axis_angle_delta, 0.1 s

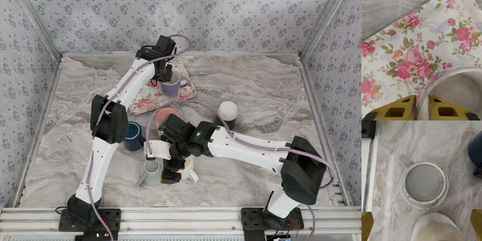R 153 58 130, -3 53 -85, 100 6 0, 93. L 537 80 101, 47 1 -88, -15 -99 -9, 8. Camera -162 -1 958, 50 0 -87, 0 -100 0

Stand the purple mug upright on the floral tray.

right position: 0.8 2.5 -2.1; rotation: 0.72 -0.50 -0.48 2.2
left position: 0.9 -0.3 -0.8; rotation: -0.31 -0.91 0.29 1.8; gripper: 0.0
